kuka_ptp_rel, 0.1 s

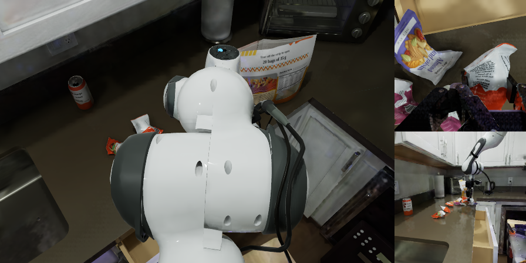R joints -29 13 -4 -127 3 139 -34, 460 -295 74, -2 1 -100, -1 100 1, 45. Camera 1 7 911, 50 -25 -83, -46 -89 0

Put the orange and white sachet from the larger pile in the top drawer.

PTP_REL {A1 0.18, A2 -0.61, A3 -0.36, A4 -1.08, A5 0.07, A6 0.47, A7 3.73}
GRIP(5.1)
